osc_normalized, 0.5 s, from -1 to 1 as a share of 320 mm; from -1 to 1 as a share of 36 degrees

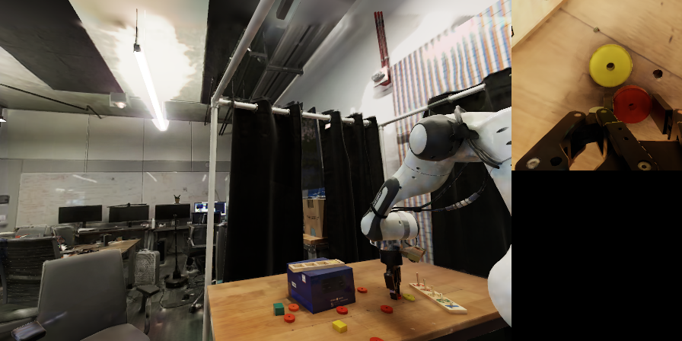R 515 -311 12, 0 0 -100, -36 93 0, 37. Camera -63 498 392, 91 -40 14, -39 -92 -4

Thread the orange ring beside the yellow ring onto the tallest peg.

[0.002, -0.001, 0.134, 0.003, 0.004, -0.001, 1.00]
